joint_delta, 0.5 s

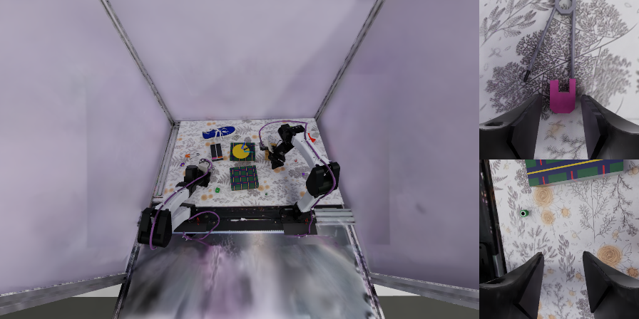R joints 15 97 88 -83 -36 -71, 254 -160 171, -18 56 -81, 97 -2 -23, 40. L joints -9 57 15 -5 10 11, 235 247 20, 64 -28 -71, -40 -92 0, 38. Camera -169 10 958, 50 2 -86, 0 -100 -2

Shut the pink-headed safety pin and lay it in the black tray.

R500500500500500500499 L501503500503500500462
